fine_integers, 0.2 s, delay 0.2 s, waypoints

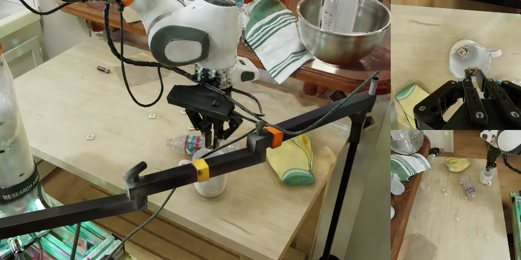R 325 -320 138, -1 1 -100, -14 99 1, 17. Camera -375 -796 811, 64 48 -60, 60 -80 0
32457,-32009,13800,2192,-31250,-90,1700

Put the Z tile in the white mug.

31353,-32281,13429,1385,-31397,-52,0
